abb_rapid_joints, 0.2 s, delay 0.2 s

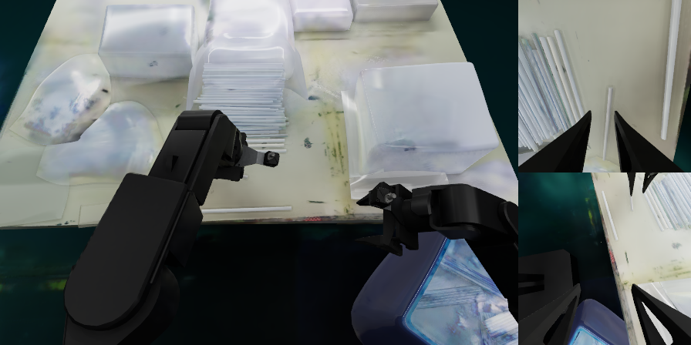R joints -52 31 44 -81 -69 44 73, 492 -90 716, 13 62 -78, 98 -20 1, 74. L joints 83 -11 -89 26 14 -71 -13, 644 165 658, 19 -11 -97, -97 15 -21, 33. Camera 331 123 1280, 43 -2 -90, -2 -100 2
T_ROB_R: MoveAbsJ [-52.4,30.8,43.9,-81.3,-68.9,44.1,72.8], vmax, fine, tool0;
T_ROB_R: g_MoveTo 74.2;
T_ROB_L: MoveAbsJ [83.1,-10.6,-88.6,25.8,14.4,-70.9,-13.0], vmax, fine, tool0;
T_ROB_L: g_MoveTo 33.0;

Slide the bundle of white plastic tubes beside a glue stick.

T_ROB_R: MoveAbsJ [-51.7,30.7,43.8,-82.0,-69.4,44.1,72.6], vmax, fine, tool0;
T_ROB_R: g_MoveTo 74.6;
T_ROB_L: MoveAbsJ [82.7,-9.9,-89.0,24.3,14.1,-71.1,-12.1], vmax, fine, tool0;
T_ROB_L: g_MoveTo 32.5;
